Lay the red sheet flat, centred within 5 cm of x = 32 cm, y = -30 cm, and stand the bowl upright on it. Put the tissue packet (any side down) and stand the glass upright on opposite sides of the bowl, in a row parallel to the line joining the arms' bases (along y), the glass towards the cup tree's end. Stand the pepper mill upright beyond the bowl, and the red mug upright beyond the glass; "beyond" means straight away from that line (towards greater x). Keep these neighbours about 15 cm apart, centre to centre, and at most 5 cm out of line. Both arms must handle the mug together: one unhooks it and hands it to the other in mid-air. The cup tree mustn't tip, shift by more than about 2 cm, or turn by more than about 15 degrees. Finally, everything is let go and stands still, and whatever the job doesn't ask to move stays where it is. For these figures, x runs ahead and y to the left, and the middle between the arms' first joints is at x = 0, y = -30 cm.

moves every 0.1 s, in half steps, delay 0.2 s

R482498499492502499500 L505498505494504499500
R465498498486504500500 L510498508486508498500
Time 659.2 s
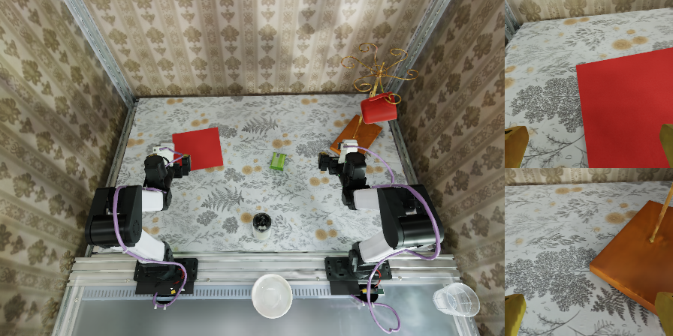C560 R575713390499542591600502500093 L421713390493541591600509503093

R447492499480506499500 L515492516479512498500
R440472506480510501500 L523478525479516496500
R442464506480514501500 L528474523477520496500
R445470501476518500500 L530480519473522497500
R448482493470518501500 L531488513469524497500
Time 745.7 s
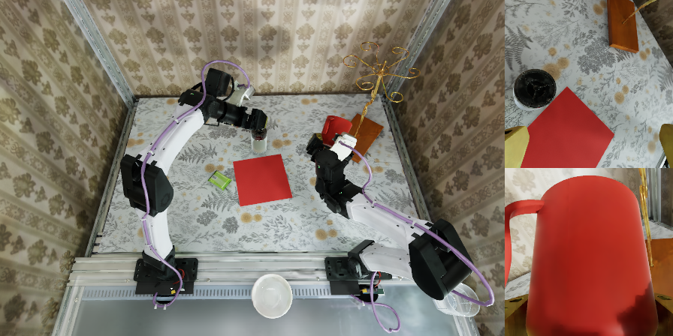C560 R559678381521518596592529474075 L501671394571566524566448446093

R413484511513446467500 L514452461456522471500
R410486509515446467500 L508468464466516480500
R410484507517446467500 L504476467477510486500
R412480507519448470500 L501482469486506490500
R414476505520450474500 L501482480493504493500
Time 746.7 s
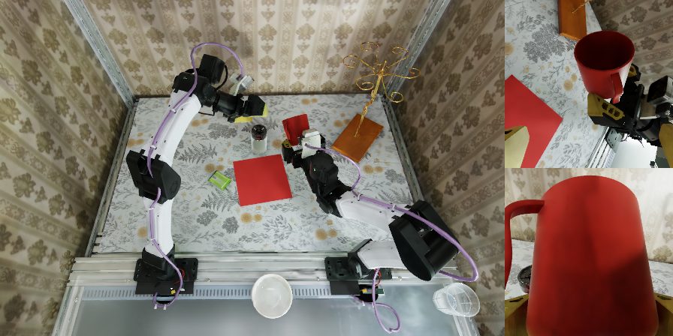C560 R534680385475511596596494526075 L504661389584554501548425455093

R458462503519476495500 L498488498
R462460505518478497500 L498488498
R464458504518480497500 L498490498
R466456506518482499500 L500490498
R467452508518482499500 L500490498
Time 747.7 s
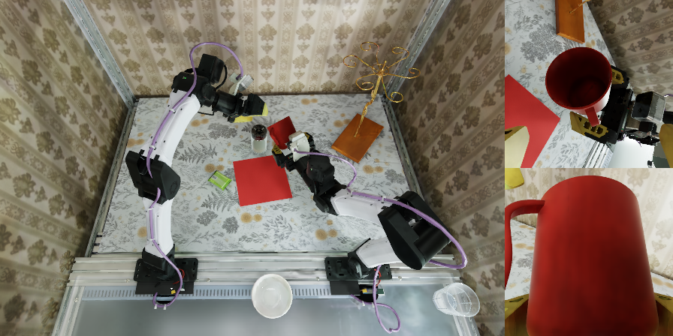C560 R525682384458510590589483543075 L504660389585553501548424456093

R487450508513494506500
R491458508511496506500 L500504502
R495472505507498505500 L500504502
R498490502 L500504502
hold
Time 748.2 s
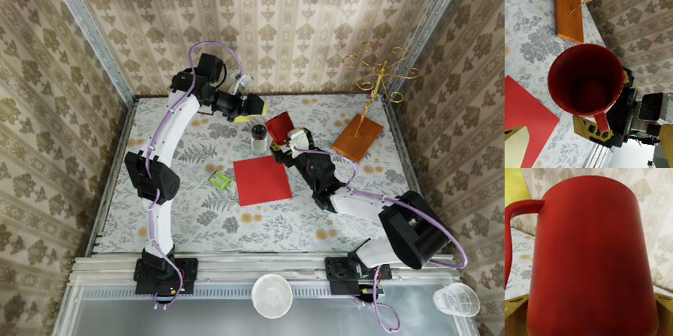C560 R523676385455504589588482545075 L504659388585553501547424455093

hold
hold
hold
hold
hold
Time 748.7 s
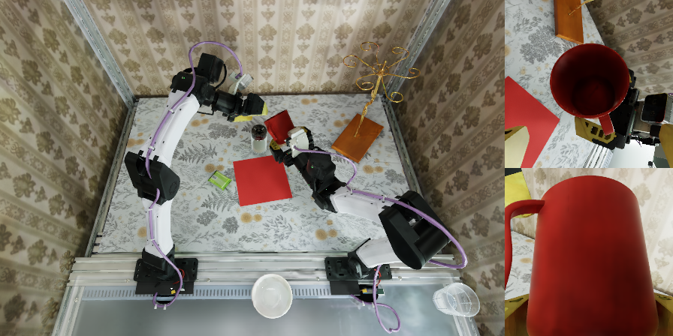C560 R522675385455503589588482545075 L504659388585553501547424455093

L500504500
L500504500
L509514503498500498500
L517522505497498496500
L533530504
L545524504
L553512501505498495500
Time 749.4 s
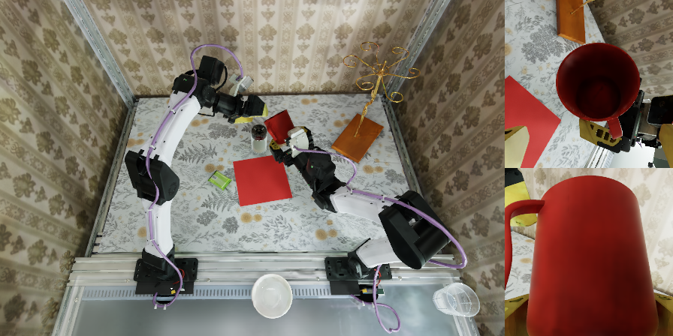C560 R522675385455503589588482545075 L504662389585553501548424457093

L555506499506500497500
L545504500
L536502506506498499500
L532512507
L531518505
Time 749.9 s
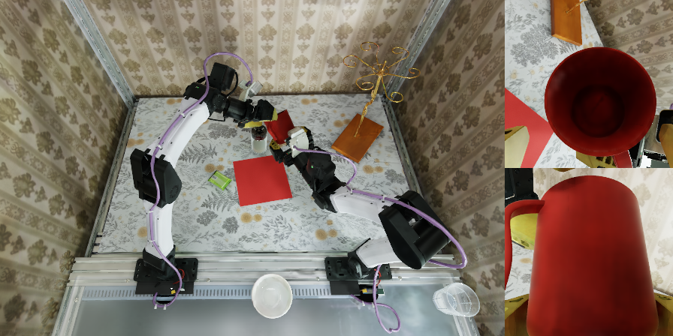C560 R522675385455503589588482545075 L512666389587550500545422457093

L531520503
L531520505
L527522505
L525526506
L525530506499498506500
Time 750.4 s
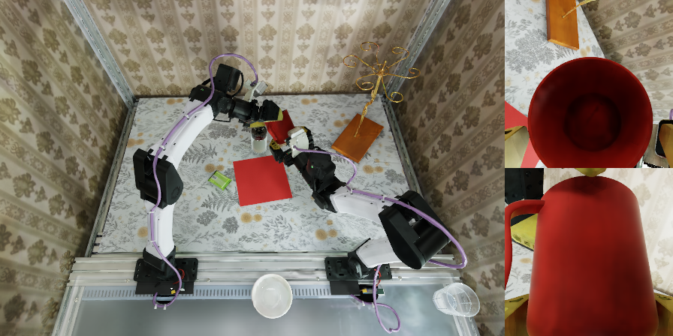C560 R522675385455503589588482545075 L516666389587549501544422456093

L527532505499498506500
L525532506499498506500
L521530504
L519530503
L519530503
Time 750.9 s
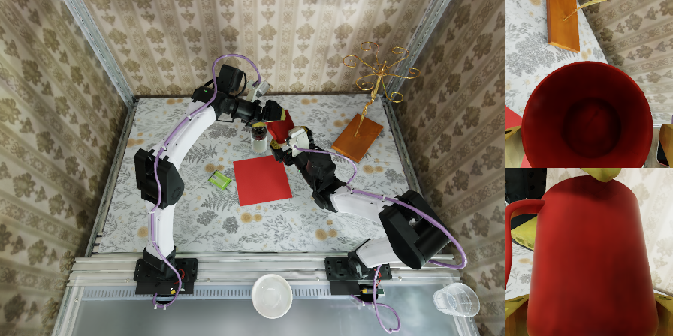C560 R523675385455502590588482544075 L518666389587550503546423455093

L517528503497500505495
L517528503497500505495
L515526504496500503490
L514522502496502501490
R497502496 L510518500496502501490
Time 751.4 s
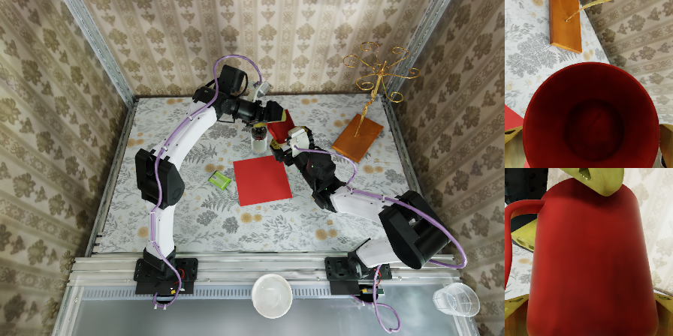C560 R523675385456502590588482544075 L518667390586551504547424455087

R497502496 L508510497498502500490
L506508497496502501495
L503508495496502501495
L503506495498502500495
R497496496 L501504496498502500505
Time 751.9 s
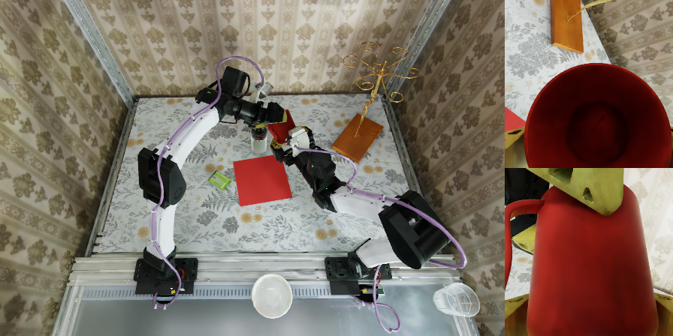C560 R524676386457503590588483543075 L519669390586551504547424456081

R497496496 L501504496
R497496496 L501502496
R497496496 L501502496
R497496496 L501502496
R497496496 L501504496
R497496496 L501502496
R498496498 L501502496
R498496498 L501502496
R498496498 L501502496
R498496498 L501502496
R498496498 L501502496
R498496498502498500519 L501502496
R498496498502498500519
R500498498502500500512
R504510501 L486484511504496497500
